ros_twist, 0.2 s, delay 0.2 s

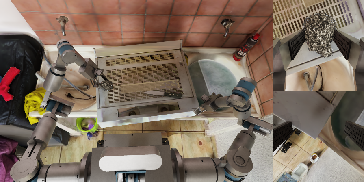R 341 -400 172, 28 4 -96, 62 -77 15, 92. L 483 154 188, -9 -36 -93, -97 25 0, 53. Camera 33 -8 1133, 39 -3 -92, -4 -100 1

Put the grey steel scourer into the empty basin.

right_twist: {linear: {x: 0.000, y: 0.000, z: 0.000}, angular: {x: 0.00, y: 0.00, z: 0.00}}
right_gripper: {position: 0.092}
left_twist: {linear: {x: -0.001, y: -0.005, z: 0.007}, angular: {x: 0.00, y: 0.00, z: 0.00}}
left_gripper: {position: 0.012}
